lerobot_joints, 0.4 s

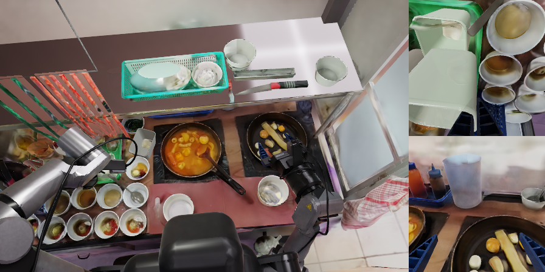R joints -8 -13 -42 -134 123 -78 65, 434 -312 148, 91 27 -31, 27 -96 -5, 101. L joints 22 151 29 -111 -63 -67 -46, 364 339 171, 11 34 -94, -99 -7 -14, 3. Camera 49 -47 1089, 41 -2 -91, -9 -100 -2
{"right_j1.pos": -8.0, "right_j2.pos": -13.0, "right_j3.pos": -41.9, "right_j4.pos": -134.5, "right_j5.pos": 122.6, "right_j6.pos": -77.6, "right_j7.pos": 65.3, "right_grip.pos": 100, "left_j1.pos": 22.2, "left_j2.pos": 151.3, "left_j3.pos": 29.4, "left_j4.pos": -110.7, "left_j5.pos": -62.9, "left_j6.pos": -67.0, "left_j7.pos": -46.3, "left_grip.pos": 3}

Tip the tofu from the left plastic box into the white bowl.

{"right_j1.pos": -8.0, "right_j2.pos": -13.0, "right_j3.pos": -41.9, "right_j4.pos": -134.5, "right_j5.pos": 122.6, "right_j6.pos": -77.6, "right_j7.pos": 65.3, "right_grip.pos": 100, "left_j1.pos": 24.5, "left_j2.pos": 161.0, "left_j3.pos": 44.8, "left_j4.pos": -106.0, "left_j5.pos": -40.5, "left_j6.pos": -69.6, "left_j7.pos": -56.5, "left_grip.pos": 0}
